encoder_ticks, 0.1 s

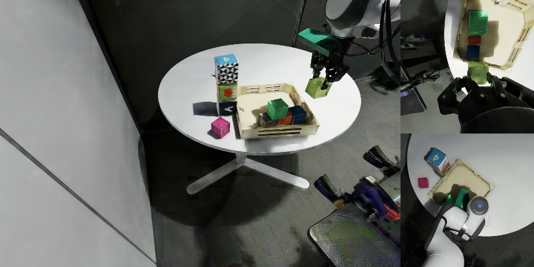R joints 12 16 -19 -132 12 148 84, 527 -71 166, 2 2 -100, 98 -18 2, 49. Camera 139 542 568, 66 -24 -71, -42 -90 -9
2184,2230,1831,547,2185,3730,3007,49

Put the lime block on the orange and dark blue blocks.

2262,2215,1831,575,2141,3678,3140,8
